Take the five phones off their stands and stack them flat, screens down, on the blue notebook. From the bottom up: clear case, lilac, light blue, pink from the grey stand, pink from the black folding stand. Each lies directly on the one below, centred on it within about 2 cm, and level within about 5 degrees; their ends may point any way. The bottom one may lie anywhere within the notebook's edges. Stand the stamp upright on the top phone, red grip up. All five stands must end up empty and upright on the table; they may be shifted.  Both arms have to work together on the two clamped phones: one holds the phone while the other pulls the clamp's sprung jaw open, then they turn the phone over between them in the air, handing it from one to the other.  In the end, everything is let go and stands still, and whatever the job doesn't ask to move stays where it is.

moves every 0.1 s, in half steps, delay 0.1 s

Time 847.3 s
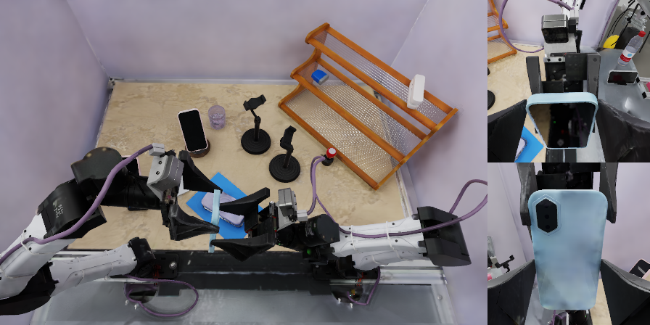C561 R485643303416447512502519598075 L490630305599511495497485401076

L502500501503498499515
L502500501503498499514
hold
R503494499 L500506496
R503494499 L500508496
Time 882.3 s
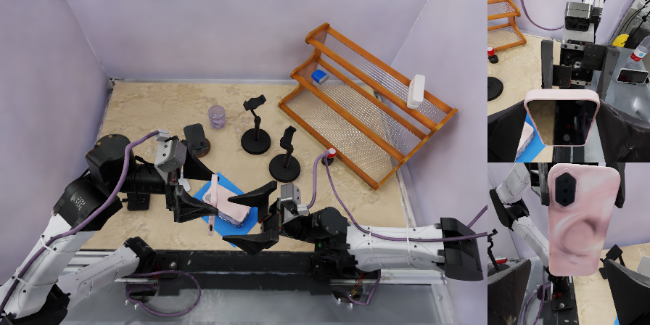C561 R491653309409461514508515599088 L489638315599513499501480402075

R516484495494502515500 L512488477501512489490
R507490499493502508500 L508494489502506492490
R502496501494502503500 L506498497503502495490
R497500505493502501500 L504502500
R494504506494502499500 L504502502
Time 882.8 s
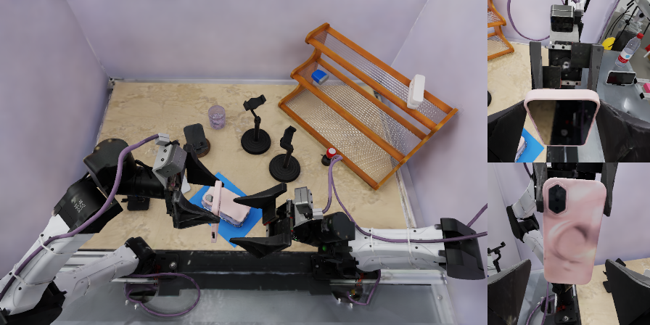C561 R495649307413452513506514599088 L490635311599509492494480402075

R493508505492502498500 L503502506
R493508505493502496500 L503502506
R494506506495504497500 L503502506
R495504504 L503500504
R495504502
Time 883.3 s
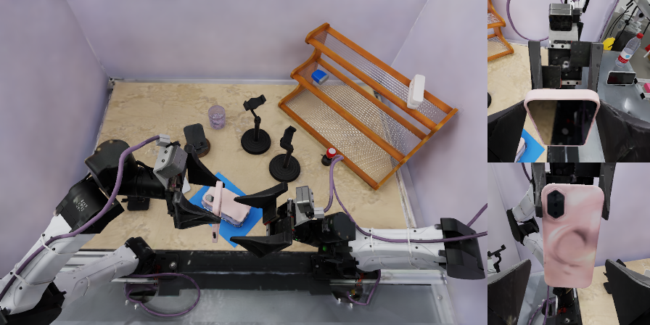C561 R495649308414451514507516598088 L491636311599508492494481402075

R495506502
R496504500
R496504500
hold
hold
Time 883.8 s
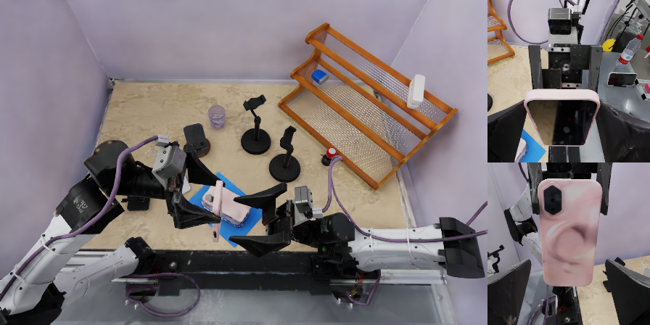C561 R495649308414452516508518598088 L491635311599507492494482402075

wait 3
R500496500
R500496500
R501494498
R500496500
R501494498
R501494498
R503494499
R503494499
R487490502499498502500
R477488505498500499500
R471484507
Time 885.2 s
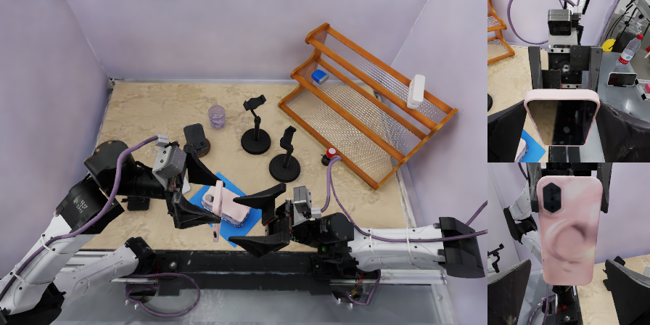C561 R494650308413453516508518598088 L491635311599507492494482402075

R474484506
R481484506
R485486503
R492482502
R492484502
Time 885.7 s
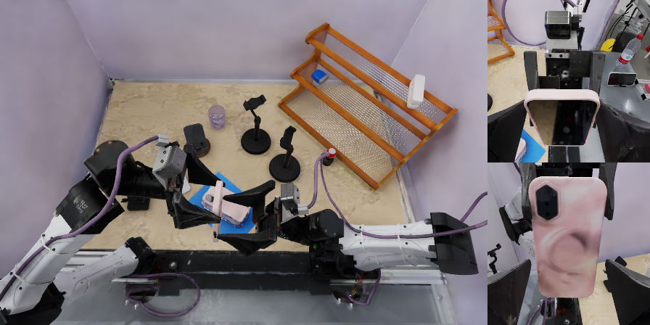C561 R488649309412455516509518598088 L491635311599507492494482402075

R490484501
R490486501
R492486502
R497488501
R500488500
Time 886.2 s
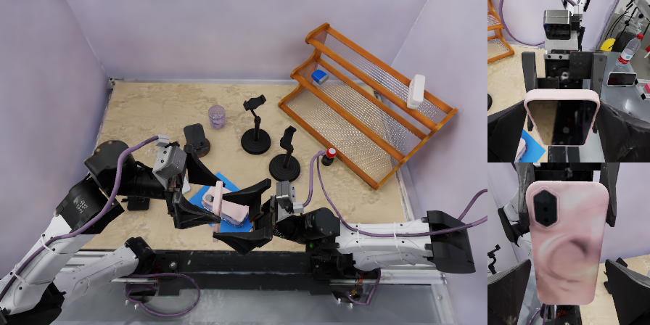C561 R486648309412456516509518598088 L491636311599507492494481402075

R502488501
R502488501
R502488501
R502488501
R502488501
R503490499
R502494501
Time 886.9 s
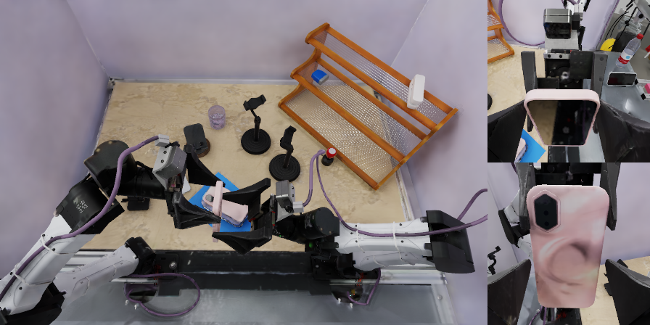C561 R486647309412455516508518598088 L491636311599507492494481402075

hold
hold
hold
hold
hold
R500502500498498499474
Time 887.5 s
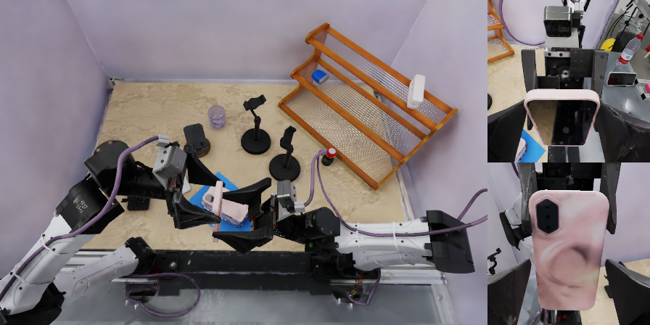C561 R486646309413454516508518598088 L491636311599507492494481402075

R500502500498500499474
R500502500498500499480
R501502498498500499488
R500502500498500499488
R500502500498500499488
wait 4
L500500500500500500515
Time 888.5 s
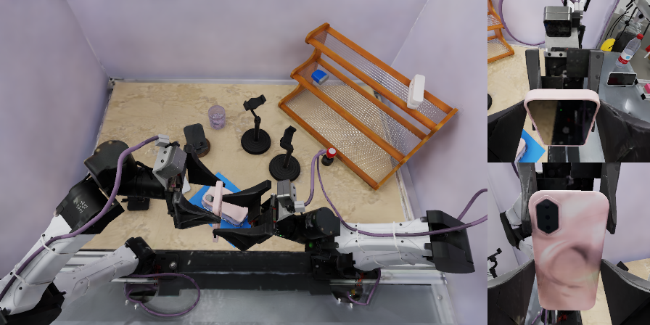C561 R486646309413454516508518598075 L491636311599507492494481402075

L500500500500500500515
L500500500500500500514
R504492500
R507484499503500506490
R507482499503500506490
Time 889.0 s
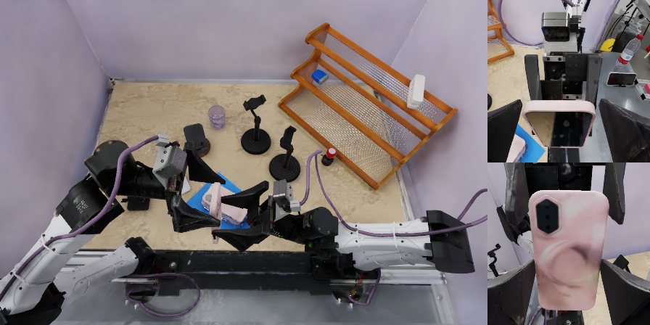C561 R485649310411457516509520598075 L491635311599507492494481402090

R507482499503500506490
R507482499503500506490 L489500503
R505484498503500506490 L480502507
R507512495503500506490 L466502509
R508542489 L454502505
R500582491502502496490 L448502490498506504500
